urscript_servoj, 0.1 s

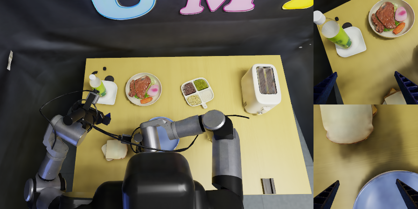R joints -84 -27 91 -102 -64 59 -70, 286 62 72, 8 28 -96, 99 -16 3, 98. L joints -19 44 2 -129 44 91 84, 427 242 228, 59 -19 -79, -43 -90 -10, 103. Camera 62 -29 1247, 35 0 -94, -3 -100 -1
servoj([-1.4743, -0.4689, 1.5871, -1.7742, -1.1233, 1.0306, -1.2150]) # right
rq_move(13) # right
servoj([-0.3336, 0.7632, 0.0397, -2.2449, 0.7719, 1.5890, 1.4652]) # left
rq_move(0) # left

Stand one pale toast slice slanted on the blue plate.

servoj([-1.4407, -0.4632, 1.5800, -1.7545, -1.1130, 0.9369, -1.2902]) # right
rq_move(9) # right
